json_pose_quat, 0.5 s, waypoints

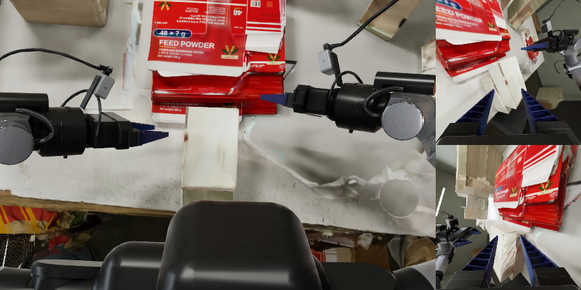R 392 -111 180, 31 79 -52, 15 -58 -80, 51. L 307 128 205, 21 -81 -54, -37 -58 73, 63. Camera 137 -4 992, 18 1 -98, 3 -100 0
{"right": {"position": [0.392, -0.111, 0.180], "rotation": [0.456, -0.873, 0.007, -0.173], "gripper": 0.051}, "left": {"position": [0.307, 0.128, 0.205], "rotation": [0.443, 0.869, -0.120, 0.183], "gripper": 0.063}}

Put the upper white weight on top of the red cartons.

{"right": {"position": [0.277, -0.064, 0.211], "rotation": [0.435, -0.862, -0.175, -0.195], "gripper": 0.062}, "left": {"position": [0.273, 0.095, 0.211], "rotation": [0.432, 0.863, -0.170, 0.201]}}
